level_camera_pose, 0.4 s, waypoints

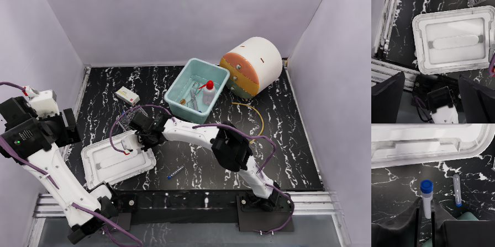R -147 878 434, -35 92 20, -42 -34 84, 11. L -380 622 317, -18 77 61, 96 0 28, 67. Camera 949, -1 86 50, 100 1 0
R463720358465592520458466584011 L405656329482577561596500528067

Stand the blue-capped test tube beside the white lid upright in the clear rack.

R453708364439572533494455589000 L405656329482577561596500528068
